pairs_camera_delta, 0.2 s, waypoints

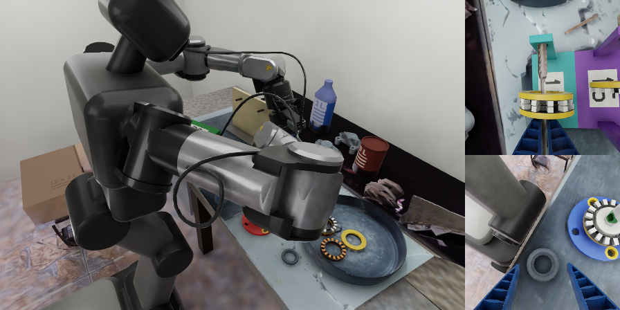R -24 112 857, -51 48 71, 46 -55 70, 54. L 199 -19 946, 31 91 26, -91 36 -19, 5. Camera 659, 0 -79 -62

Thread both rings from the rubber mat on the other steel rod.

R: position x=+0 y=+0 z=+0 grip=-1 | L: position x=+0 y=+0 z=+0 rotation rx=+0.0 ry=-0.2 rz=+0.1 grip=-5
